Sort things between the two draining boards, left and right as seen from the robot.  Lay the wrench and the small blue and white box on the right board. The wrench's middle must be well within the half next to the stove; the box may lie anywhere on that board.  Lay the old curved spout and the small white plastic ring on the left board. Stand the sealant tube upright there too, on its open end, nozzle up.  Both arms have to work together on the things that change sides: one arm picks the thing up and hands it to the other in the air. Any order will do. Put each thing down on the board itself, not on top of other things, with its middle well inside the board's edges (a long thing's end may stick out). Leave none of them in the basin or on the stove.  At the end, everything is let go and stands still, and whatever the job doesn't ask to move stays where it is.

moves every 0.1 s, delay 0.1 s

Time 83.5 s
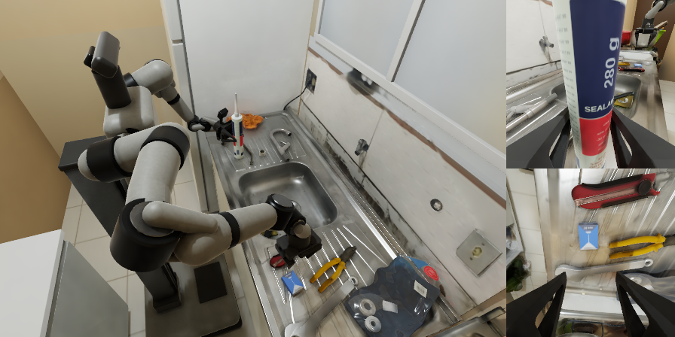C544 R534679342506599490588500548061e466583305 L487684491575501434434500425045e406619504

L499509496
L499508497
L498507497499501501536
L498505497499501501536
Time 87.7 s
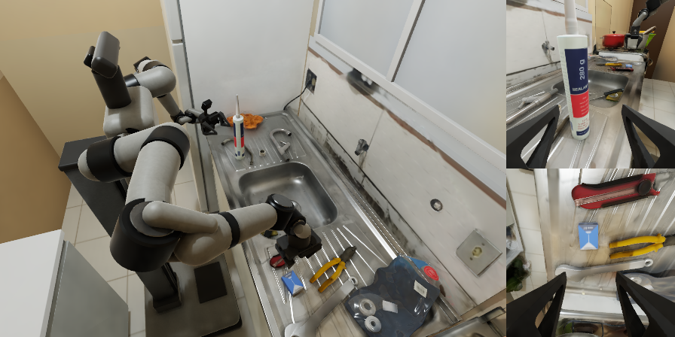C544 R534679342506599490588500548061e466583305 L468678500575500433433500425079e398611505

done
